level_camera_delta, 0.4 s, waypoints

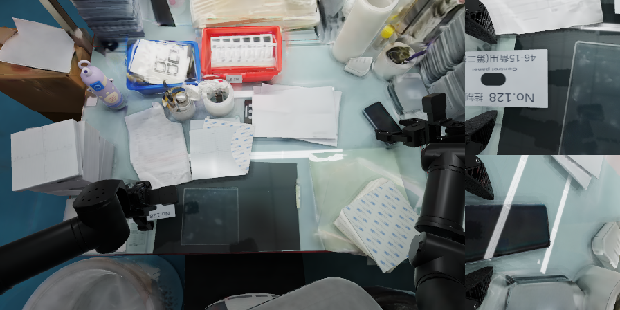R 536 843 363, -18 82 55, 94 -2 34, 92. L -285 855 79, 0 100 0, 15 0 -99, 92. Camera 849, -2 96 29, 100 2 0

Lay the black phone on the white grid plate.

R499501500500500500463 L500500500500500500499
